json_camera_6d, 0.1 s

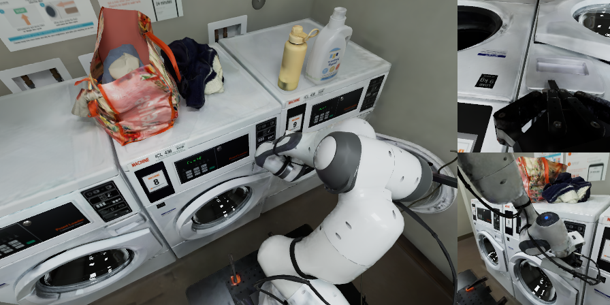R 216 26 1117, -16 17 97, -87 44 -22, 0. Camera 642, 0 -63 -78
{"arm": {"position": [0.216, 0.026, 1.117], "rotation": [0.460, 0.884, -0.078, -0.874, 0.435, -0.216], "gripper": 0.000}}

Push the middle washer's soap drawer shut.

{"arm": {"position": [0.215, 0.026, 1.117], "rotation": [0.460, 0.884, -0.078, -0.874, 0.436, -0.217], "gripper": 0.000}}
